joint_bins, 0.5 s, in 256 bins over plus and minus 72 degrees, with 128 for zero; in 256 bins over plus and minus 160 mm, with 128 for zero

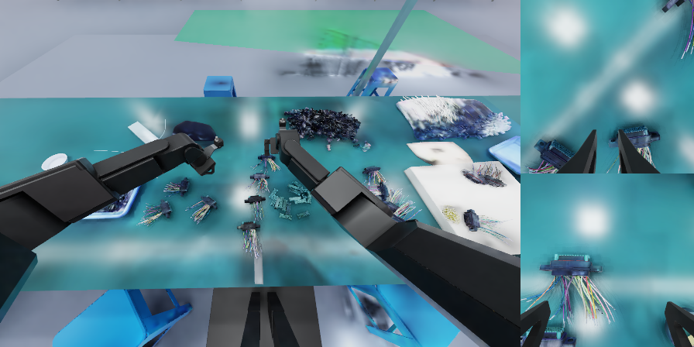R joints -32 5 43 -72 -21 -36 69, 638 -66 110, 43 0 -90, 3 -100 1, 100. L joints 40 -46 -64 94 56 -1 -69, 520 223 130, 12 -12 -98, -70 -71 0, 18. Torso joints 33. Base. Camera 219 25 628, 50 0 -87, 0 -100 0

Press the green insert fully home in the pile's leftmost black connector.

done
